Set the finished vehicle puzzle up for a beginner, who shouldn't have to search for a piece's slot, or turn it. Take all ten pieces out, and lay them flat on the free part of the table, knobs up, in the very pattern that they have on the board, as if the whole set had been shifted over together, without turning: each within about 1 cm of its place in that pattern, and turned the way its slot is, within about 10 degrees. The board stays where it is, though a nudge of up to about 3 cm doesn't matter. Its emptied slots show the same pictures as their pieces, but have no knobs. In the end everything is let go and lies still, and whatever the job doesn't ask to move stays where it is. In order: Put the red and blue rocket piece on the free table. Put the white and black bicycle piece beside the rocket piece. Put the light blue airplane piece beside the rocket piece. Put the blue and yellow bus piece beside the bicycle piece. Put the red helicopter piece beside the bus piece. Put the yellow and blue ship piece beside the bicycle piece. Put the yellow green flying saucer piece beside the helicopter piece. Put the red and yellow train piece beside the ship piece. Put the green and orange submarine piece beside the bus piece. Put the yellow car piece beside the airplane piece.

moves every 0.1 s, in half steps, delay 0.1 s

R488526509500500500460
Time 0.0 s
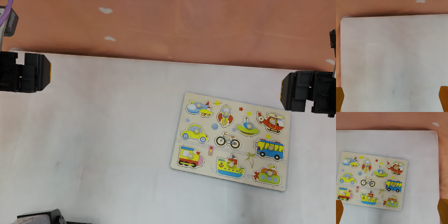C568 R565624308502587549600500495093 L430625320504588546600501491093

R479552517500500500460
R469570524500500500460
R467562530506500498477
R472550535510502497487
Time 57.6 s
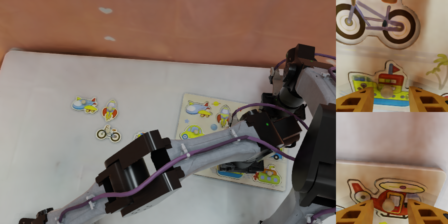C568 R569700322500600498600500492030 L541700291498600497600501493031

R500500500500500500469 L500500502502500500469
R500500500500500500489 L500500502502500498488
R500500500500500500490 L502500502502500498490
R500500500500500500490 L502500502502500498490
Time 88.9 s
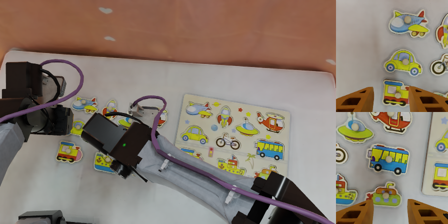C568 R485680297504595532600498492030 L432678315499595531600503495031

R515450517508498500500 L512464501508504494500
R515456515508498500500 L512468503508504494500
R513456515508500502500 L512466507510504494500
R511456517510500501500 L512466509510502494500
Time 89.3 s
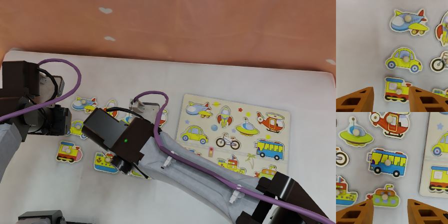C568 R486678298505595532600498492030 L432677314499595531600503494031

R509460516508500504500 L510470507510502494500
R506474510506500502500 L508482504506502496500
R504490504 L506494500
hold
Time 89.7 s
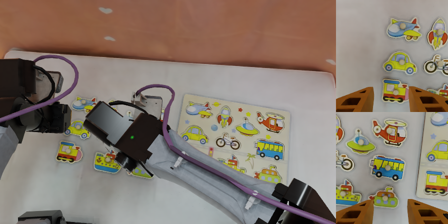C568 R487673300503593536600500492030 L433673315502594535600500493031

hold
R498504500
R498504500
R498504500
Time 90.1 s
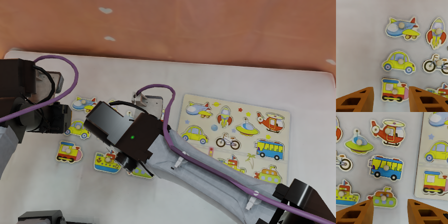C568 R488672300504593536600499492030 L433673315502594534600500493031

R498504500
R498504500
R498504500
R498502500
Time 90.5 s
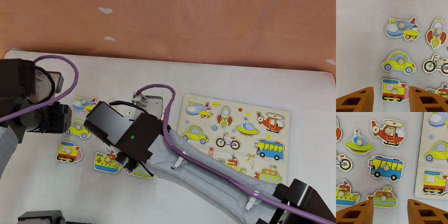C568 R488672300504593536600499492030 L433673315502594534600500493031

R498504500
R498504500
hold
hold
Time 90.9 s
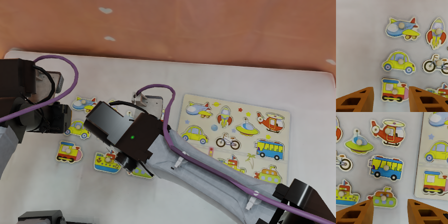C568 R488672300504593536600499492030 L433673315502594534600500493031

hold
hold
hold
hold
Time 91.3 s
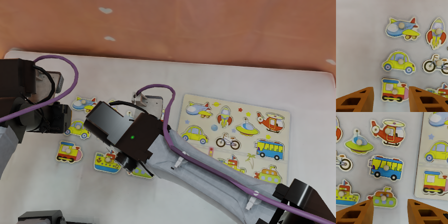C568 R488672300504593536600499492030 L433673315502594534600500493031

done
